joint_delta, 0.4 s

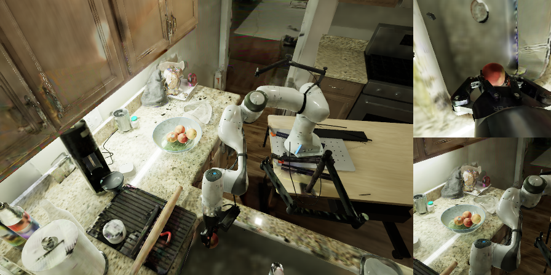R joints 2 83 66 -82 -74 136 102, 463 614 -24, -3 40 -92, 43 84 35, 55. Camera 439 1014 1027, 8 -71 -70, -99 -11 0

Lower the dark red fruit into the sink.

R698566391714466491433499
